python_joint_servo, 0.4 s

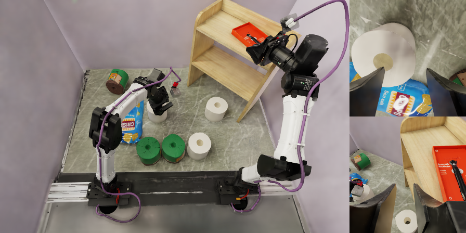R joints -14 83 110 -31 -43 -2, 389 -282 518, 87 49 -5, 49 -87 -1, 27. L joints -29 116 102 -56 12 38, 384 73 133, 19 -36 -91, -93 -36 -6, 66. Camera -164 27 976, 51 -4 -86, -3 -100 2
right.servo_j([-0.248, 1.454, 1.927, -0.542, -0.750, -0.030])
right.gripper.move(0.027)
left.servo_j([-0.509, 2.022, 1.781, -0.972, 0.218, 0.663])
left.gripper.move(0.066)

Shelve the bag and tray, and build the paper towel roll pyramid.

right.servo_j([-0.248, 1.452, 1.927, -0.540, -0.747, -0.030])
right.gripper.move(0.028)
left.servo_j([-0.508, 2.047, 1.782, -0.962, 0.211, 0.657])
left.gripper.move(0.067)
